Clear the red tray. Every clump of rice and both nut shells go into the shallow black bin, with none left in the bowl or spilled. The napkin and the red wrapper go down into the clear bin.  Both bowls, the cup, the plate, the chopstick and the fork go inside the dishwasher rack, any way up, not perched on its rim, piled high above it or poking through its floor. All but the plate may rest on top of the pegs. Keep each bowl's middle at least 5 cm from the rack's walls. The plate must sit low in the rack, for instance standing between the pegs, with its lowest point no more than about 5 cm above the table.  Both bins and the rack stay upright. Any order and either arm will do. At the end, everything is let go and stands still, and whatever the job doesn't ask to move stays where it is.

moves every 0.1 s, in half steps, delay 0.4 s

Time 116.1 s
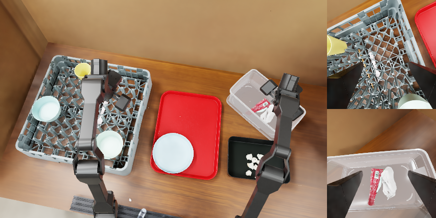C567 R630753371542581542563507422085 L448737368505593535585515449085

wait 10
L513506502498506502500
L549520502495524505500
L598544500490548510500
L641564490485570515500
L672580473484586520500
L690588451482596522500
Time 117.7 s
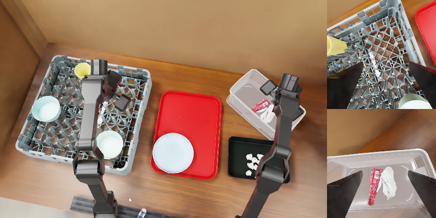C567 R630753371542581542563507422085 L449738368505594535583515446085

L690594429482602524500
L678592411484600522500
L657586401486594519500
L625572403489582517500
L592556420493564514500
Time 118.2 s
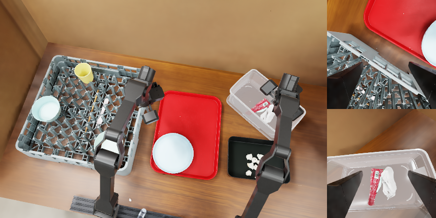C567 R630753371542581542563507422085 L488756361509598516527513405085

L553534448496538509500
L520514480498514502500
hold
hold
hold
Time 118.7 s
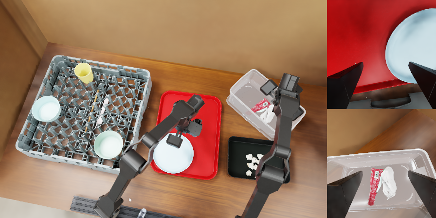C567 R630753371542581542563507422085 L520774339500600502457502410085

hold
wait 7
L500512500500500500460
L502524500500500500460
L502530500498502500463
L502518500498502500484
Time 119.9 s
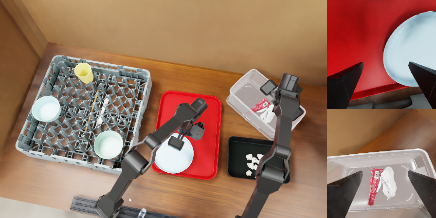C567 R630753371542581542563507422085 L521775338500600501454501411085

L500520500500500500505
L502526500
L502530500
L500528500
L500524500
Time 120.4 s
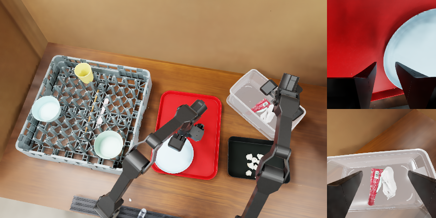C567 R630753371542581542563507422085 L522780338500600501454501411034

L500516500500500502466
L500508498500500500466
L500502500500500500481
L500502500498500500494
L502502500498500500494
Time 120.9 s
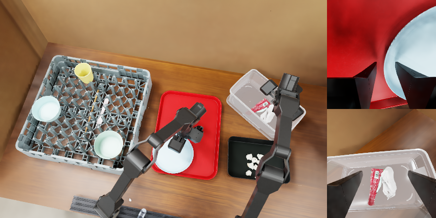C567 R630753371542581542563507422085 L522786338500600501454501411026

L502500500500500500494
L500474500
L498448498
L498426498
L500420498
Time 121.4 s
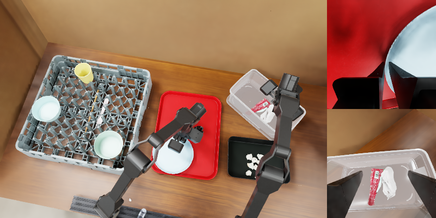C567 R630753371542581542563507422085 L522786338500600501454501411006

L500420500504500497500
L500418500507500494500
L502408500515500485500
L500396502524500477500
L502394502529500474498
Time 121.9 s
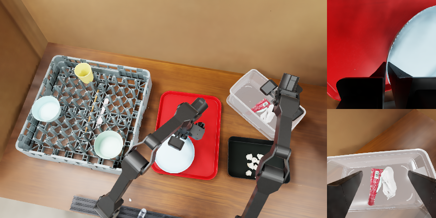C567 R630753371542581542563507422085 L521772338500600501454501411001

L502394502529500472498
L500396502529500472498
L500396502529500472498
L500396500529500472498
L502394500531500471499
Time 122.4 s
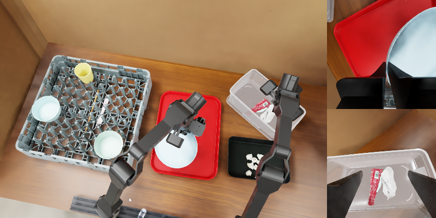C567 R630753371542581542563507422085 L522748338516597518455524414001

L502406500528500476498
L500420500522500479499
L500456500512500489499
L500484500
hold
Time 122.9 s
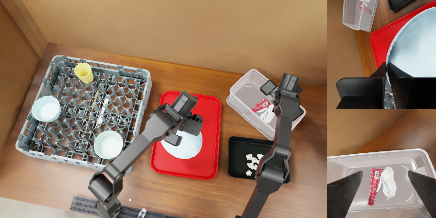C567 R630753371542581542563507422085 L523722339538582542465555424001

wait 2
L496500511500498498499
L484496544505494495499
L463496587513490493499
L438494627521484492499
L406494652527480492499
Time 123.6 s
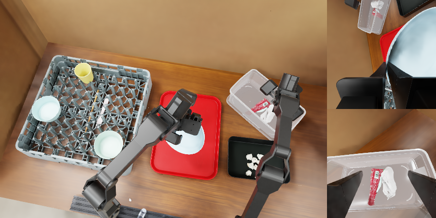C567 R630753371542581542563507422085 L523715339543576548470563428001

L374490664531476494499
L343488663534474497499
L321488651535474503499
L308488629536476507499
L310488600533476510499
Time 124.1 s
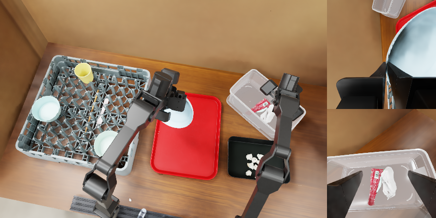C567 R630753371542581542563507422085 L507714367541565564483575436001

L329488572529478510499
L366490546520484508499
L417494525513490505499
L469494508507498503499
L496498501
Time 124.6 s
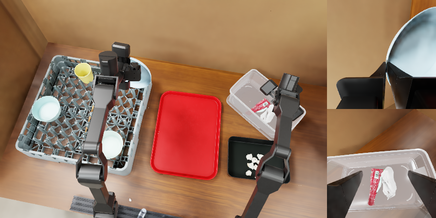C567 R630753371542581542563507422085 L462711399522544587491590457001

hold
hold
hold
hold
hold
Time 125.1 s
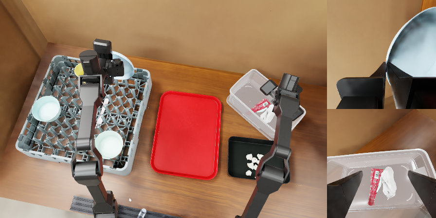C567 R630753371542581542563507422085 L447710404516537592491593464001

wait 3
L500510500
L502522500
L502532500
L500520500
L500518498
L500524498
L500534498
L498522500
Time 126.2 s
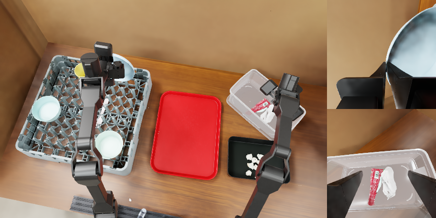C567 R630753371542581542563507422085 L447715404516537591491593464001

L500522500
L500524498
L502532498
L500522500
L500520500
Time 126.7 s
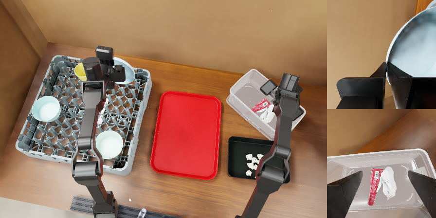C567 R630753371542581542563507422085 L448720403516537592491593464001

L502526500
L500532498
L500520500
L500522498500498500499
L500526498
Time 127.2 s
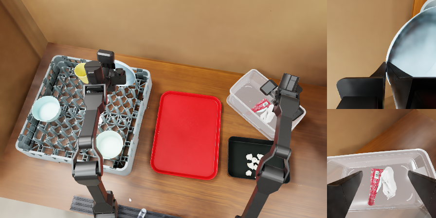C567 R630753371542581542563507422085 L448726403516537592491593464001

L502532500
L500522500
L500524498
L498526498
L500528500
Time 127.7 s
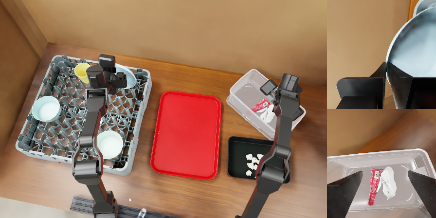C567 R630753371542581542563507422085 L447732403515537592491593464001

L500522500
L502518500
L500512498500500502525
L500508500500500502525
L500504500500500500520
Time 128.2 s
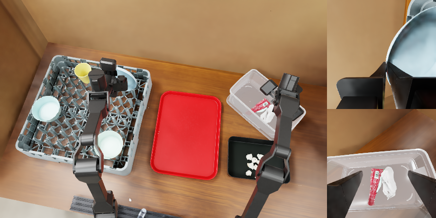C567 R630753371542581542563507422085 L447738402515537592491593464001

hold
L500498488
L496490478
L495488476
L495480475
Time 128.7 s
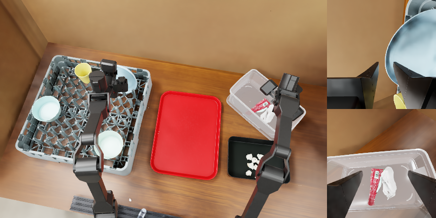C567 R630753371542581542563507422085 L447739402515536592490593465027

L496474472
L497466474
L496464478
L497456484500500500540
L500448488500500500540
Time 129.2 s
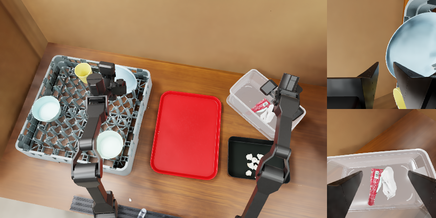C567 R630753371542581542563507422085 L446736397515536592491593465026

L499440494500500500540
L500440498500500500524
L502466500500500500510
L502488498
L500502500
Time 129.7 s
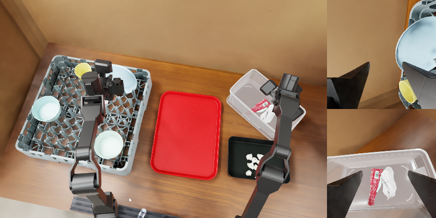C567 R630753371542581542563507422085 L446724393515536592491593465068

hold
hold
hold
hold
hold
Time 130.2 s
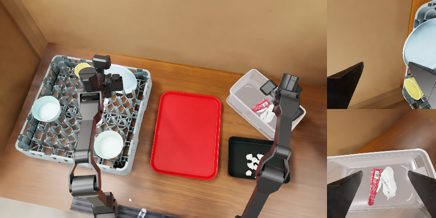C567 R630753371542581542563507422085 L446718393515536592491593465084

hold
hold
hold
hold
hold
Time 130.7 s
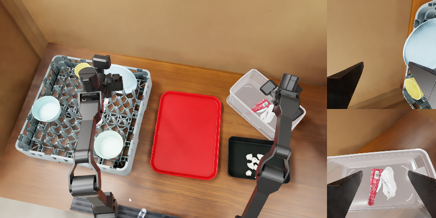C567 R630753371542581542563507422085 L446718393515536592491593465084

hold
hold
hold
hold
hold
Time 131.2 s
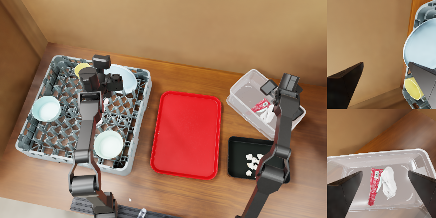C567 R630753371542581542563507422085 L446718393515536592491593465084

done
